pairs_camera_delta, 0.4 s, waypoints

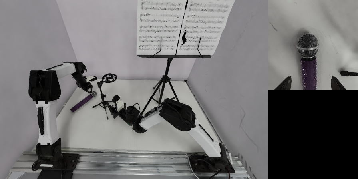R -153 89 699, -75 -52 41, -66 49 -57, 43. L -368 8 853, 11 63 77, 80 39 -44, 61. Camera 676, 2 -75 -66

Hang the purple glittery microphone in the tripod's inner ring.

R: position x=-2 y=-3 z=-2 rotation rx=+0.5 ry=-0.6 rz=+0.0 grip=+1 | L: position x=-14 y=+2 z=-12 rotation rx=-2.5 ry=-2.0 rz=+1.5 grip=+1
